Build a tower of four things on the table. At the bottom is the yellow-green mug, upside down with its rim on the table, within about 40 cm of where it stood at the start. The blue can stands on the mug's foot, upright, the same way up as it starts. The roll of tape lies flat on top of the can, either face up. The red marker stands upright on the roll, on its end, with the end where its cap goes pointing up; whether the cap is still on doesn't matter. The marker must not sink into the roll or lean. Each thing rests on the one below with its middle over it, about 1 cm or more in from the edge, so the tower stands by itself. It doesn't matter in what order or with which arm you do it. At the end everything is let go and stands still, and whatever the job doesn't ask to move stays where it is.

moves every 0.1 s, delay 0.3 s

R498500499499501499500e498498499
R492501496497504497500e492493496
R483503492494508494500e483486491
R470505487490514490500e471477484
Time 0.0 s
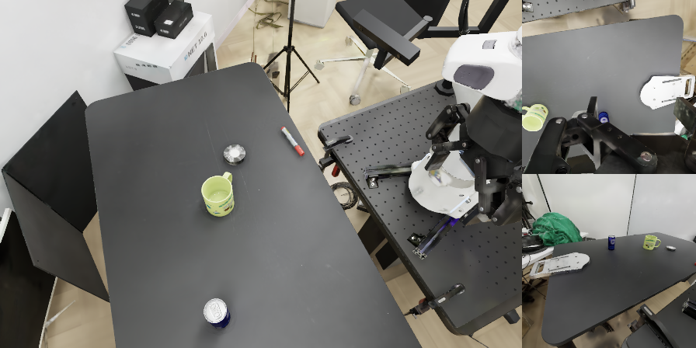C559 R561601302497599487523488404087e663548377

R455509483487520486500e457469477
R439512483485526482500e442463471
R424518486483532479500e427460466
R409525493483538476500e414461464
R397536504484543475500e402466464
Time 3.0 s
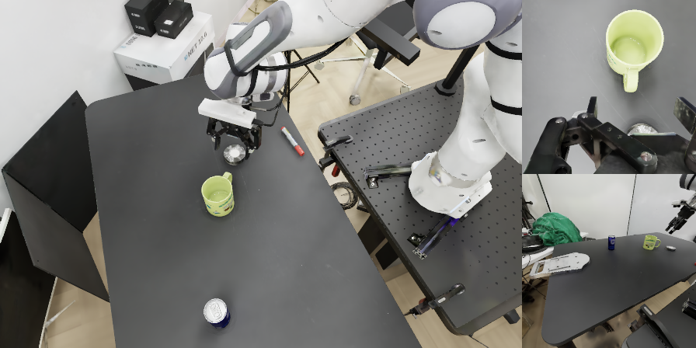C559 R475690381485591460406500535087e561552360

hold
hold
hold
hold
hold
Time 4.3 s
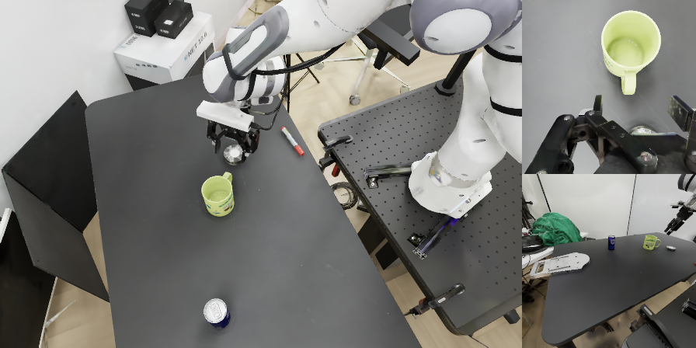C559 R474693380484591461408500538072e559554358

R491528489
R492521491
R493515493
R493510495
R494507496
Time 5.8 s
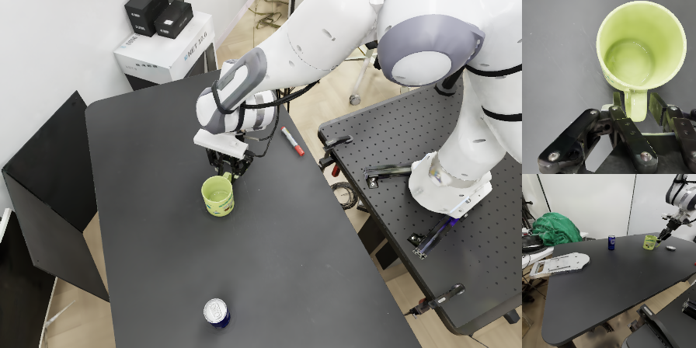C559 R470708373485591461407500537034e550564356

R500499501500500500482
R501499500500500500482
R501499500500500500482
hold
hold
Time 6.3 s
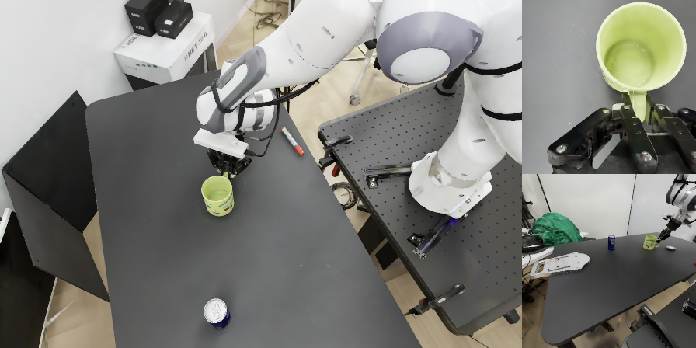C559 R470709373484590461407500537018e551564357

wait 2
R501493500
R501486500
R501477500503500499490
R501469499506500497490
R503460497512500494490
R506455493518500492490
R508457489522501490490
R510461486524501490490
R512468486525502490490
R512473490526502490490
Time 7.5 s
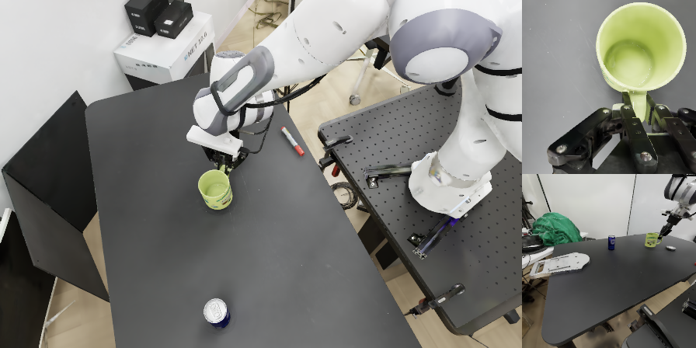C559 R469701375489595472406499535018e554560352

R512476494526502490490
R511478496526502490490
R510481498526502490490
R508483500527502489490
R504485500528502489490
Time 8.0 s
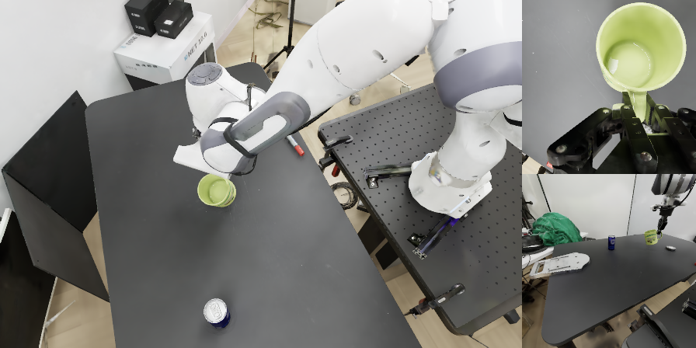C559 R470692369500600502406499535018e560557336

R501485501529502489490
R498486501530501490490
R497486502531501490490
R496486502531501491490
R496486502532501491490
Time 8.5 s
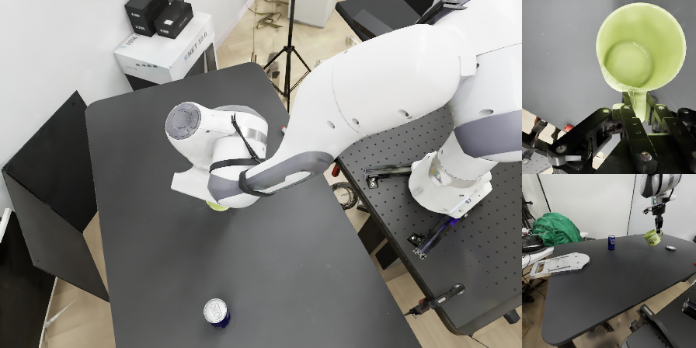C559 R474689366513595530406502535018e563562322

R495487502532501491490
R495487501533500491490
R493488501533500491490
R493489500533499491490
R492489500532499492490
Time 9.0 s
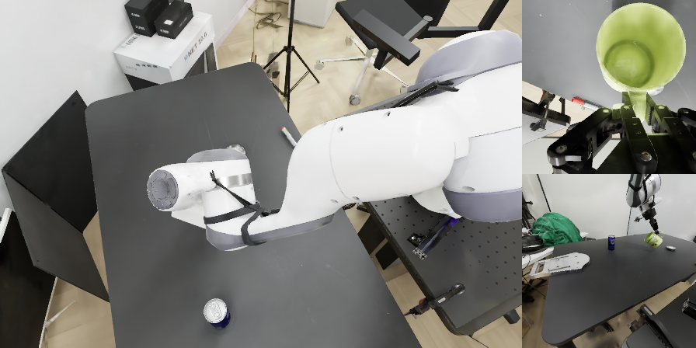C559 R476690364525579556407504536018e561576310

R491490500530499493490
R491492500525499496490
R490493500519499498490
R490492501515499499490
R491488502512500500490
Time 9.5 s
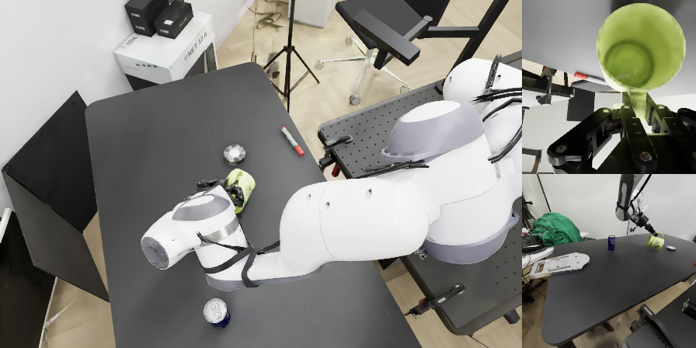C559 R478694363533556576407505537018e558594304

R492486502510500500490
R492486502509500501490
R493487501508500501490
R494488500507500501490
R495487499507500501490
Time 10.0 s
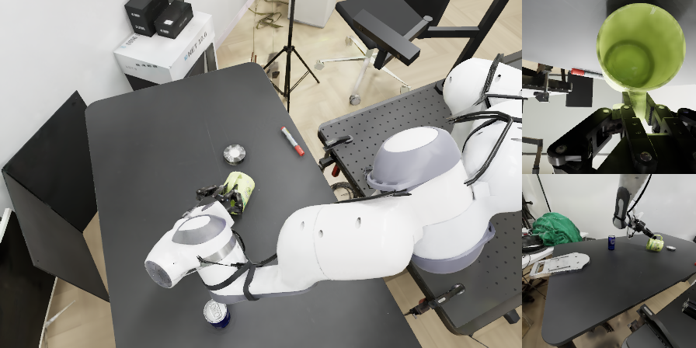C559 R477698363533547581407504536018e557604303

R495487500506500501490
R495487500506500501490
R495487500506500501490
R495487500506500501490
R495487500506500501490
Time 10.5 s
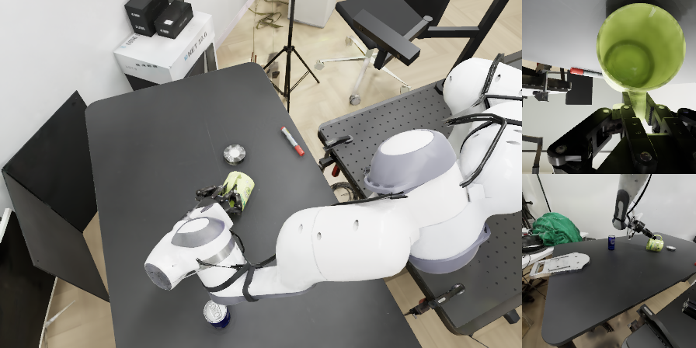C559 R476699363533546582407503536018e556606303

R496487500505500501490
R498489499504500501490
R499492499
R500495500
R501497501
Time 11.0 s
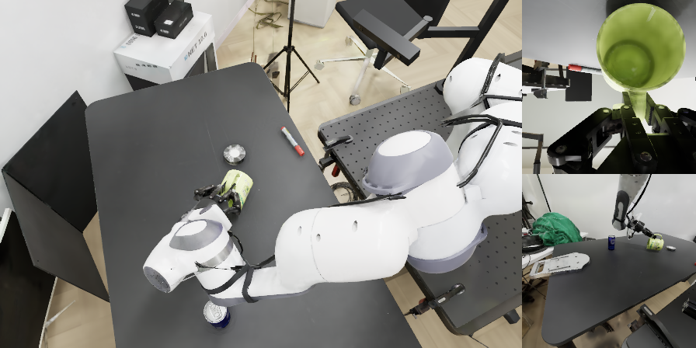C559 R475697363533543584407501536018e556607303

R501499501
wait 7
R502502500
R501503500
R501505499500500499490
R500507499
R500508499
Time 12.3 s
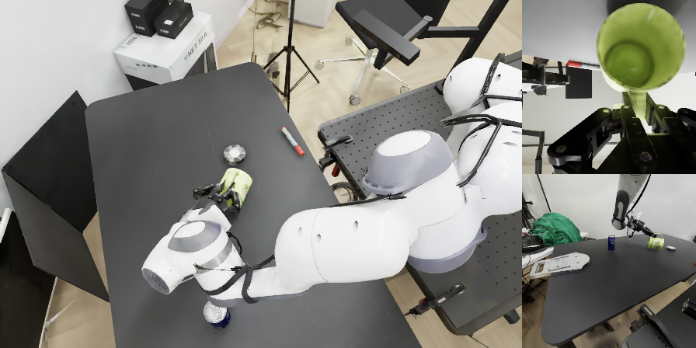C559 R475695363533542585407500536018e556607303

R500509498
R499510497
R499511497
R498511496
R498511495
R497510495498500499514
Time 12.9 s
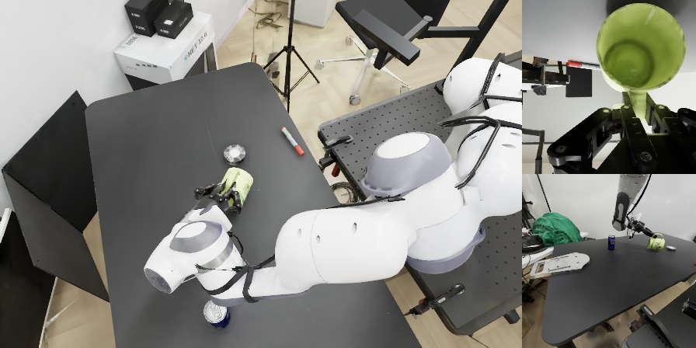C559 R476696364533541585407501536018e556608303

R497509495498501499511
R498508495498501500511
R497508496
R497509496
R498509497
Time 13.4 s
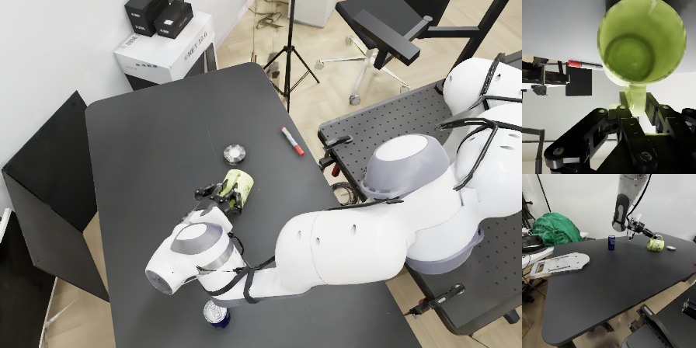C559 R476697364534540585407501536027e556609303

R499509497
R500508497
R501505498
R501503498
R502501498
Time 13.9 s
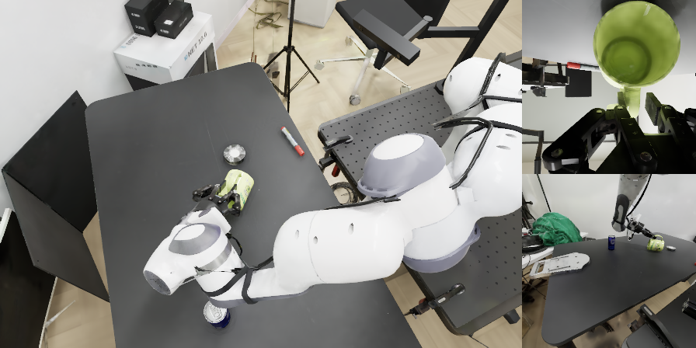C559 R475698364533541585407501536029e555610304

R501499499
R501497500499500500500
R501495501497500501500
R501493501494500502500
R502491502490500504500
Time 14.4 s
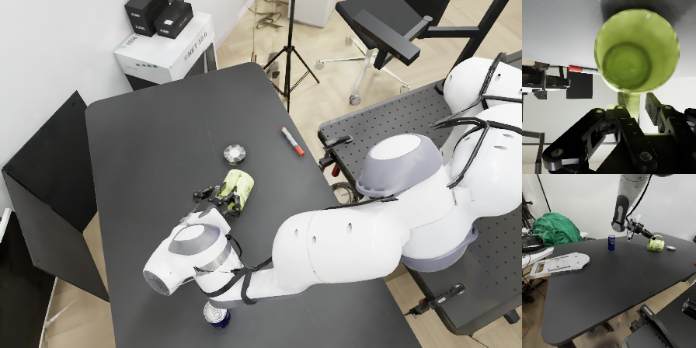C559 R475699363534541584407502537029e554610305

R502490504486500505500
R504490505482499507500
R507491505479499507500
R510493505476499508500
R513494504474499509500
R515494504473499509500
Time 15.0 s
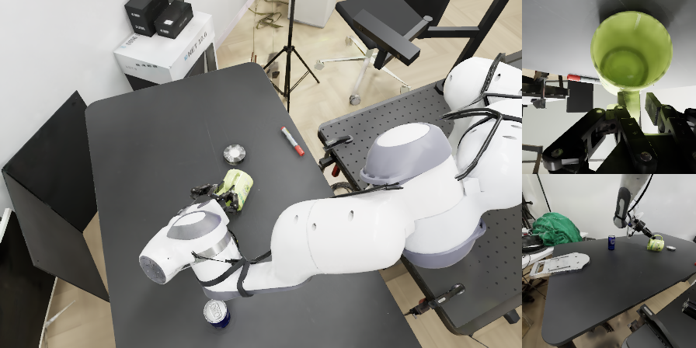C559 R473699364532553579407500537029e555603305

R517495503472498510500
R518495503471498510500
R518496503471498510500
R518496502470499510500
R517497500470499510500
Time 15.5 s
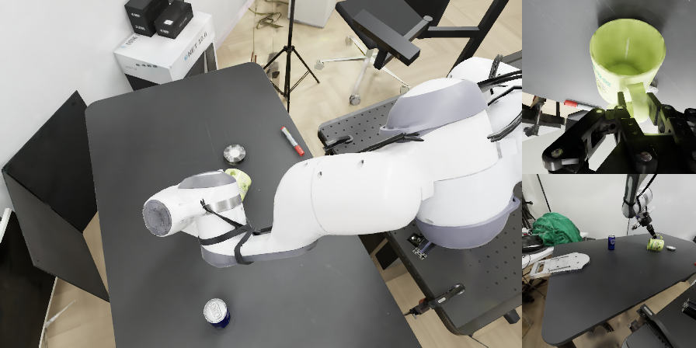C559 R472699366524576560407499537029e557586309

R516497499470498510500
R516496498470498511500
R515495497470498511500
R515494497471498512500
R515494498472498512500
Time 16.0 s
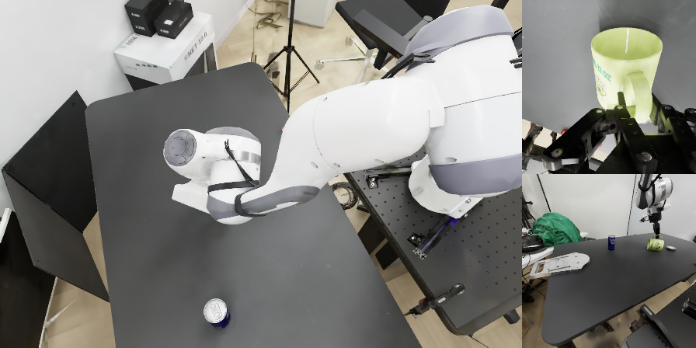C559 R473699369513594532408500538029e558570320

R515494499473497512500
R515494500474497512500
R515495501475498512500
R514497502477498512500
R515498503479498511500
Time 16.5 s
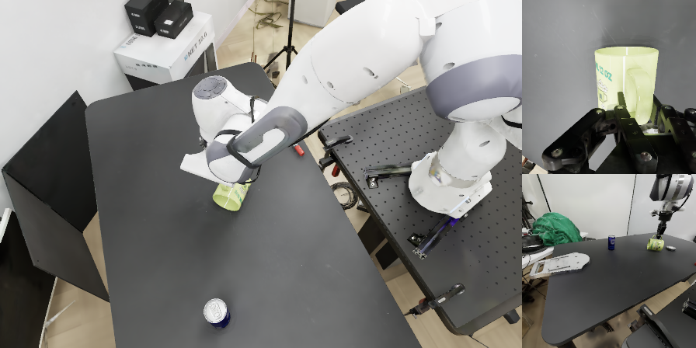C559 R474699369500600496408502538029e558559338

R516500502482498509500
R517501500484498507500
R516502498487498505500
R515502497490498504500
R514502497494499503500
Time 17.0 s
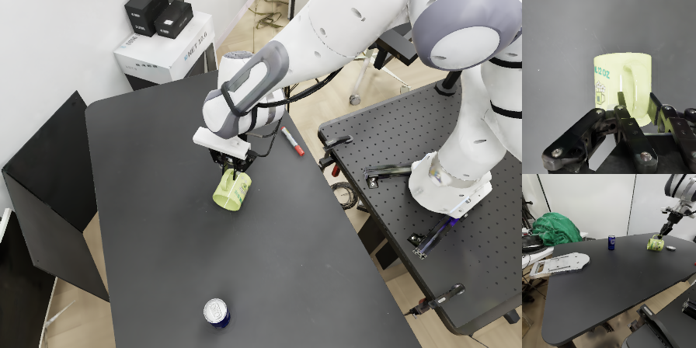C559 R474699371486593467407500538029e558556354

R513502497496499502500
R514503497
R514503497
R514503498500499499471
R514503499501499499471
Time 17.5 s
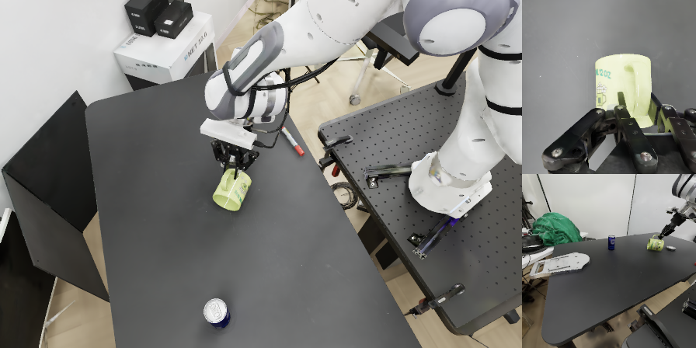C559 R474699371481588456407499538029e557556360

R514503499501499499474
R512502500501499499481
R511502500501500499481
R510502500501500499481
R508502501
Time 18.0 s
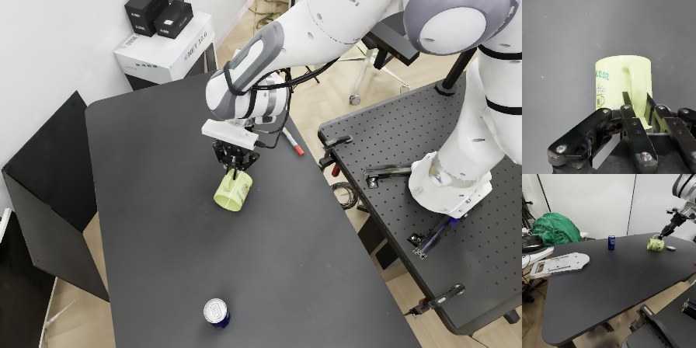C559 R475699370482588456407499537018e558555360

R505502501
R502502502
R500502502
R499495502
R498488502
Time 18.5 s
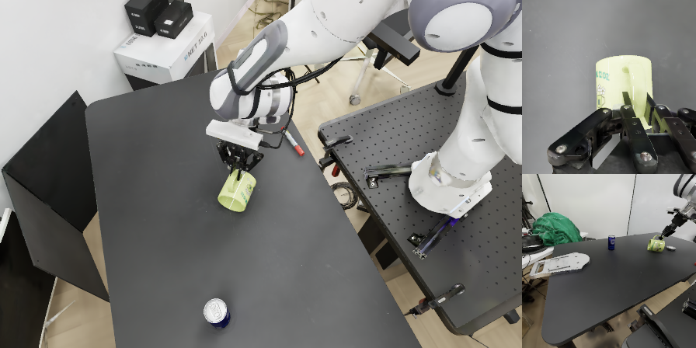C559 R478699370482588455407500537018e559554360

R499480501505498498490
R499471500508496497490
R499465497513493496490
R498461492517491495490
R500464489520490495490
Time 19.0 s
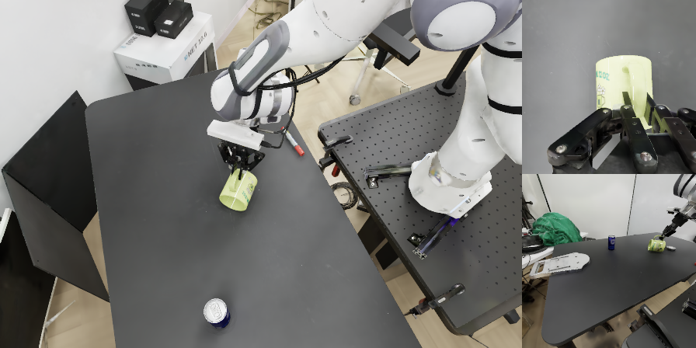C559 R479699370484589457406500535018e560553359

R501468488522489495490
R502475488523489496490
R503480490524489496490
R503484491524489497490
R502485492524489498490
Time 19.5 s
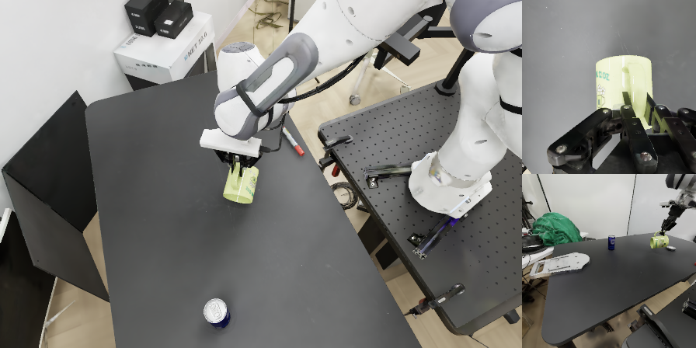C559 R480690367495597477402500521018e566548352

R501487493524489500490
R500487493524488501490
R499489494524488502490
R497491494525488502490
R495494495525488504490
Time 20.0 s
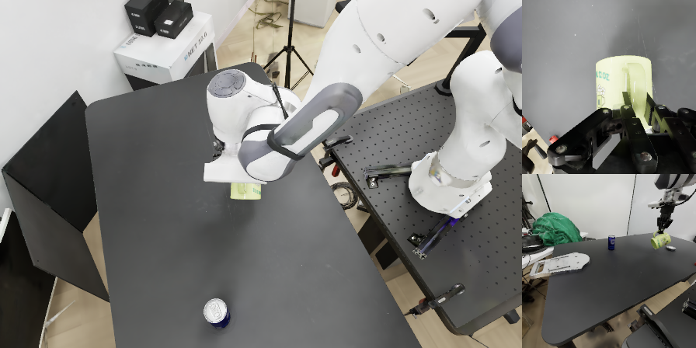C559 R484688362502600507400502504018e571547341

R493496495526488505490
R492499496527488506490
R491500496527488506490
R489501496527487508490
R487501496527486509490
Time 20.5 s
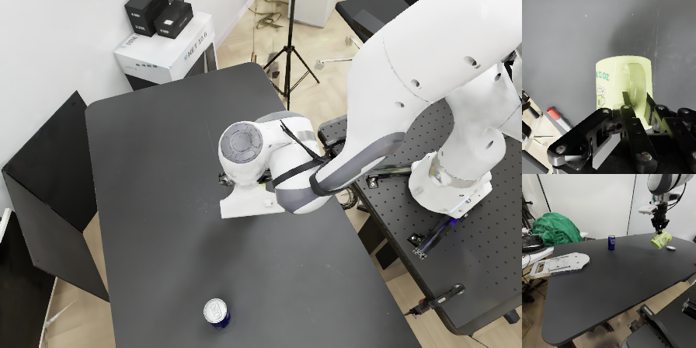C559 R488687358498594534401502488018e576548328

R486502496528486510490
R485502495528486511490
R483502495528486512490
R482502495528485514490
R480502496526485514490
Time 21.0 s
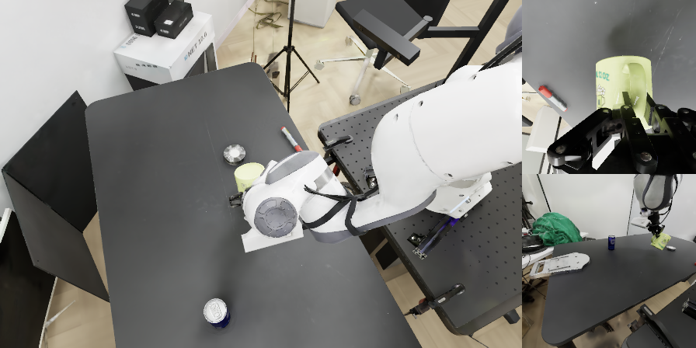C559 R491692353486580558404503472018e582557310

R479502496525485514490e533569447
R478502498520488512490
R477501498516491511490
R475499498511493509490
R476499496509495507490
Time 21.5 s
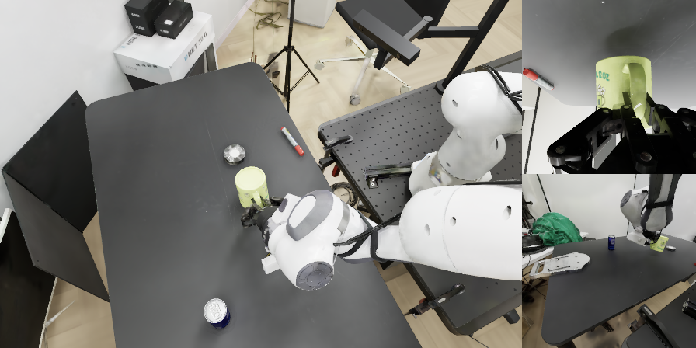C559 R493698351468560573409503459018e592574290

R477499495506496505490
R480500494505497504490
R481501493504497504490
R482502493503497503490
R483501494503498503490
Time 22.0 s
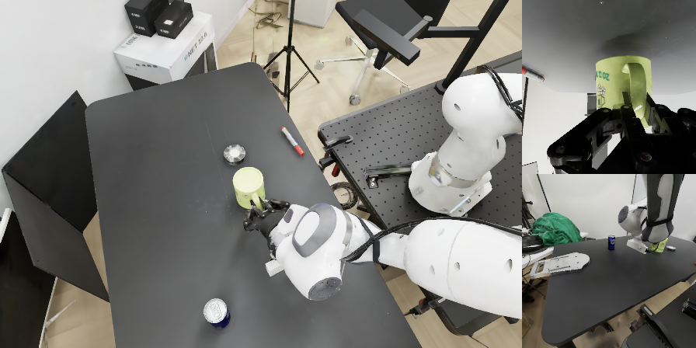C559 R492701352461551577411502454018e596586283

R483498495503498503490
R483497495503498503490
R483496495502499503490
R483495495502499503490
R484495495502499503490
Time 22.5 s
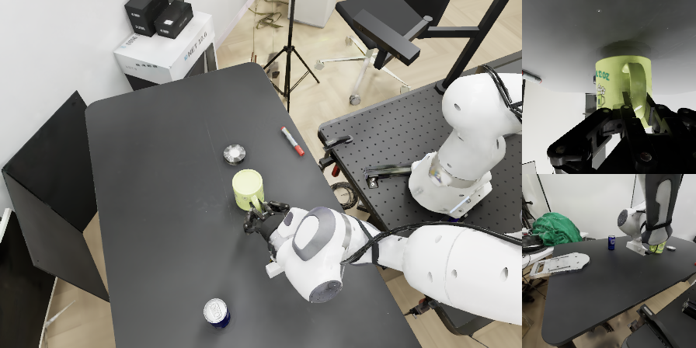C559 R492703352460550577412502453018e596589282

R486495496502499502490
R489495499503499502490
R494495502
R498496502
R500497501
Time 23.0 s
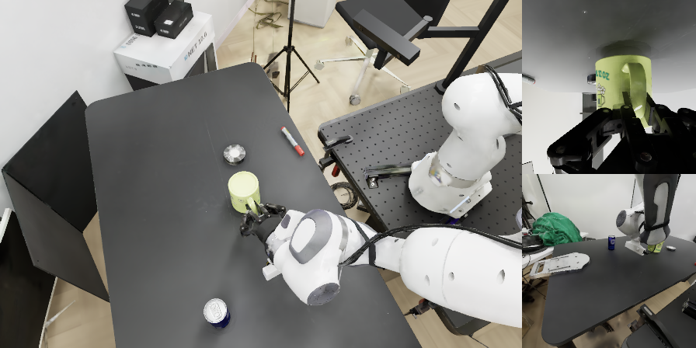C559 R488703350458549576412500452018e596590282

R502498500
R502498500
R502498500
R502498499
R502499499
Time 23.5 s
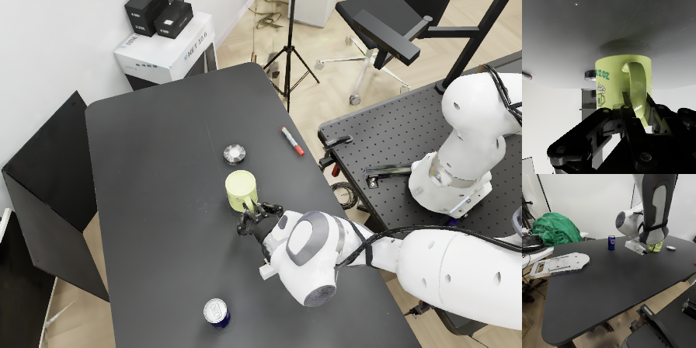C559 R487702350457547578412500452018e595591282

R502499499
R502499499
R502499500
R502499500
R502499501
R502499501
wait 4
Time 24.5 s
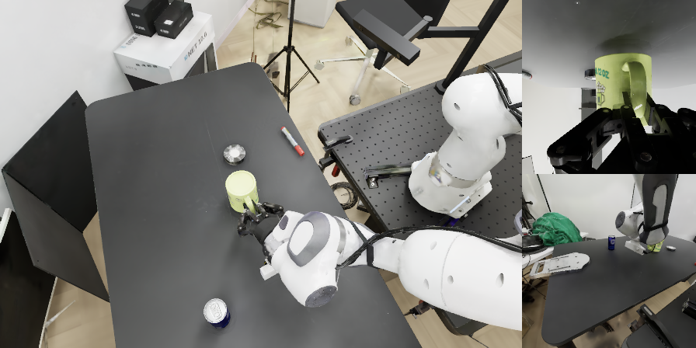C559 R487702350457546578413500452018e596591282

hold
R500502500500500501490
R499503500501500502490
R499507500503500504490
R499511500505500506490
R499513500506500506490
R498515500505500505490
R496515499504500503490
R495514500503500502490
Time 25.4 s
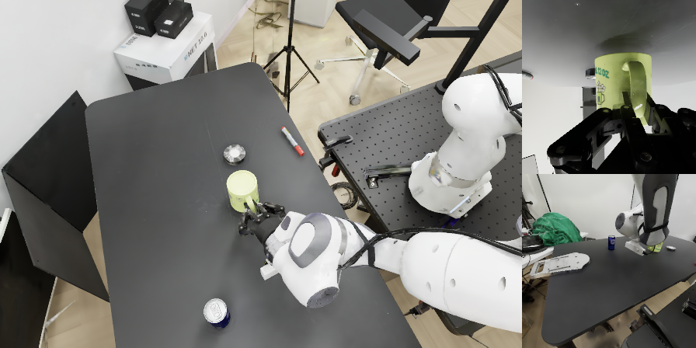C559 R488702351456544578412498452018e597592281

R495513500
R497512501
R498511501
R499510501
R499510501500501500537
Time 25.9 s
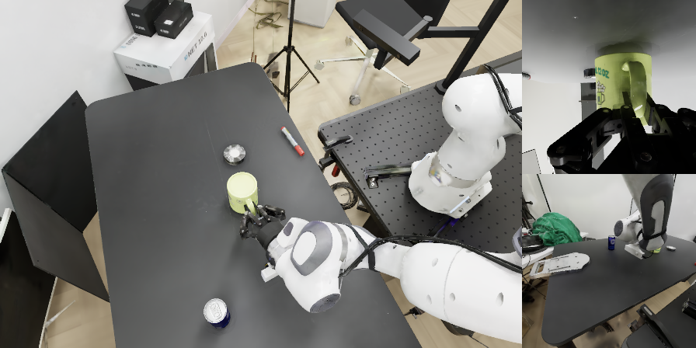C559 R488705350454540579413497451018e598598280

R499509501500501500537
R499509501500501500536
R499509500499501499528
R500509499499501499519
R500507500499500499510
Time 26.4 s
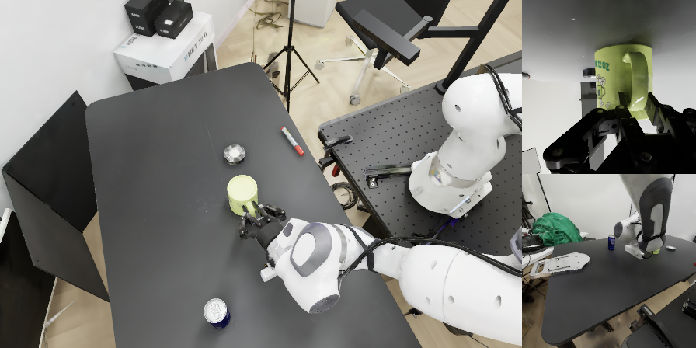C559 R487705351454538580413497451031e598599279

R500504500
R500502500
hold
hold
hold
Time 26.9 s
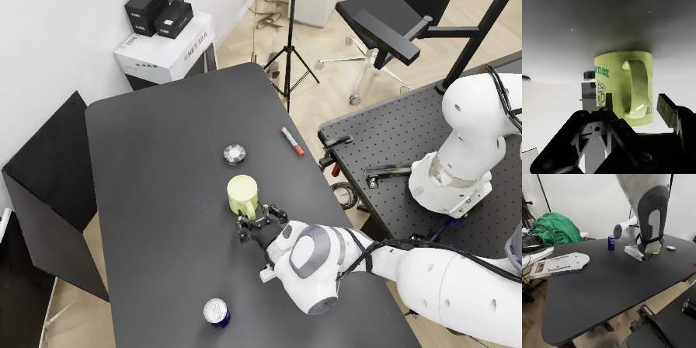C559 R487707351454538580412497452055e598601279

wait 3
R504498493
R507494488
R513489478
R519483470
R520480467499502500500
R519479469498504500500
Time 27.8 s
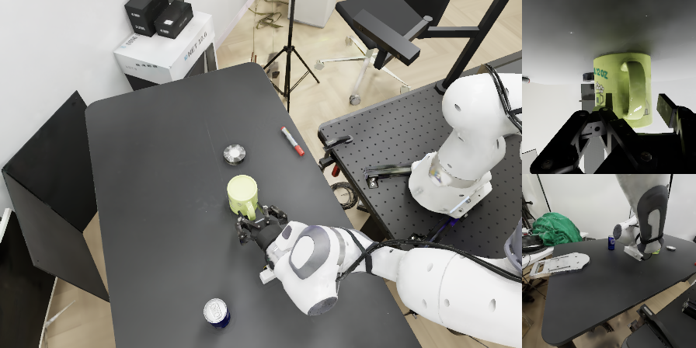C559 R487708349454539580413497451055e598600279

R514480471493509500500
R508481472488513500500
R502482472484517500500
R498482471481519500500
R495483471479520500500
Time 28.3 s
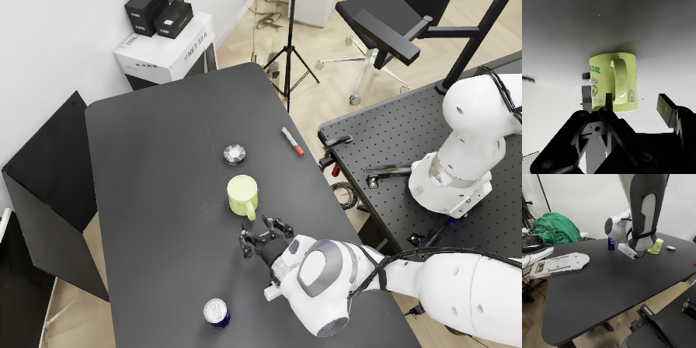C559 R490703338455543579412493454055e602593280

R495485471478521500500
R495487470478521499508
R496488468478521499508
R496488467478520499511e478472524
R497488467479520500505e480475523
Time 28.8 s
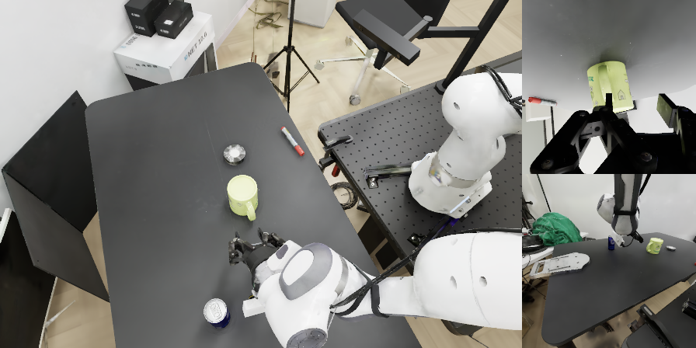C559 R487697327470560574405482476056e595580286

R497489467479519500508
R498490466480519500505
R498490466479520499508
R497490466479520499505
R497490466479521500508
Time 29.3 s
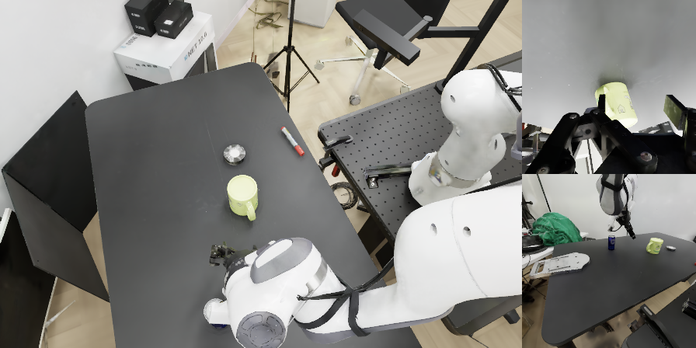C559 R482693316485579559403478505071e586571295

R497490467480521500505
R498491466480521500507
R499491465480521499500
R499492465480521499500
R499492465480521499500
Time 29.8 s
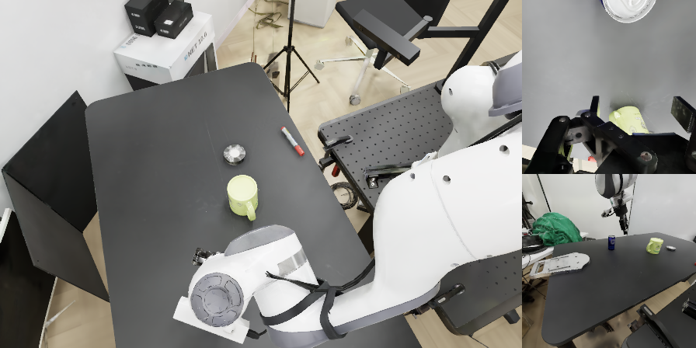C559 R477688305494593537407481532083e580565302

R500493467481520499500
R500494467482519498500
R500496468486515498500
R500499470490512498500
R503503477494509498500
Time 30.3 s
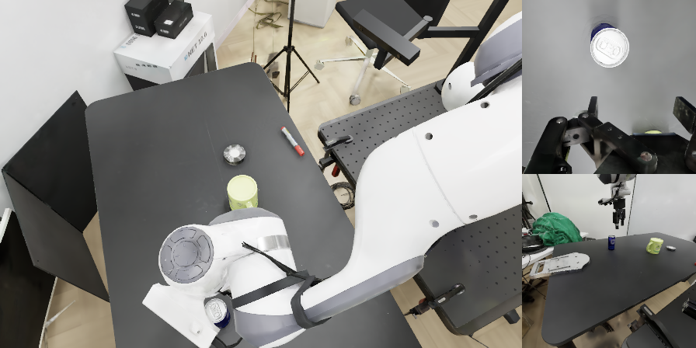C559 R472683293498599512418491556086e575562308

R505509480498506498500
R506513482500505497500
R505515484501504497500
R504516487501504497500
R505520492502503497500
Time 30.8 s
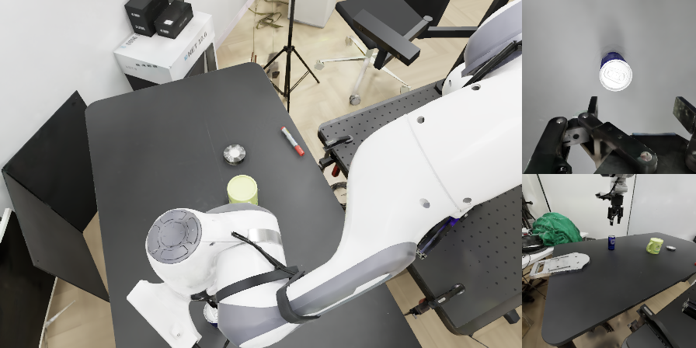C559 R469680285497600500423498564086e574561311

R506522495502503497500
R507524497502503497500
R506525497502503497500
R505522497502503497500
R505519497502503498500
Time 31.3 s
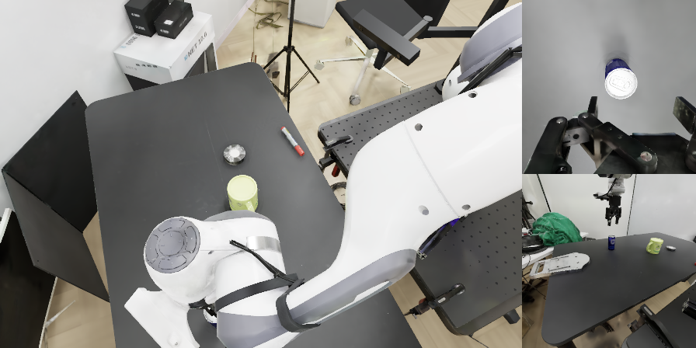C559 R469681282497600499424499565086e573562310

R505516497502503498500
R505515496502502498500
R505514496502502498500
R506515496502502498500
R505514497502503498500
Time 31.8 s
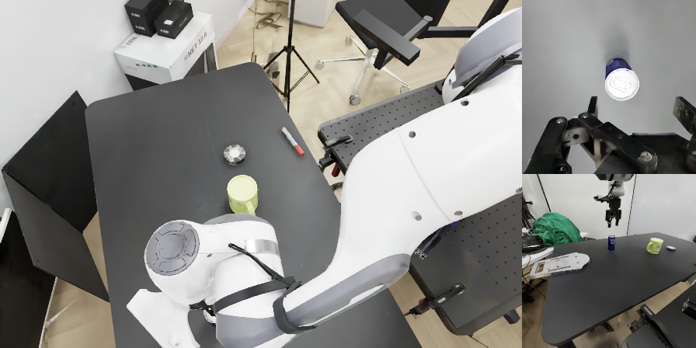C559 R469684282498600499424499565086e572564310

R504510498
R502504499
hold
R501497500
R501496501
